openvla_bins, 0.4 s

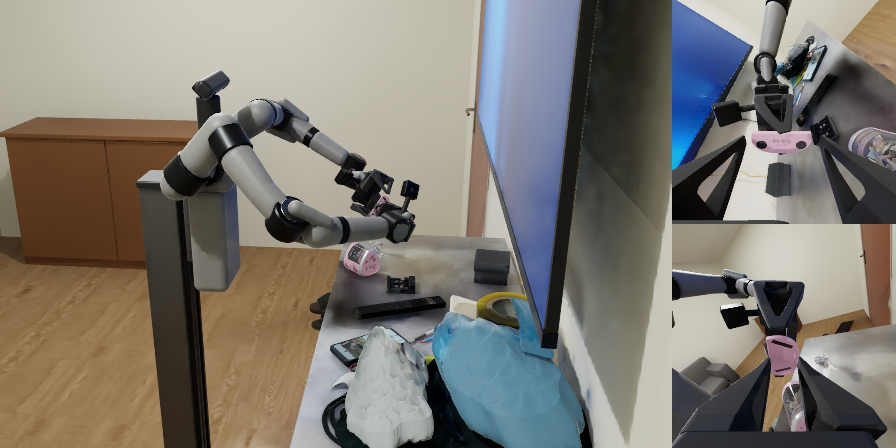R 126 -39 1975, -33 -32 89, 84 33 43, 32. L 115 -53 1990, 23 54 -81, -52 77 37, 88. Camera 836, 0 -94 -34

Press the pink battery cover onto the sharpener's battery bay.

128 128 128 128 128 129 70 127 129 128 127 127 129 199
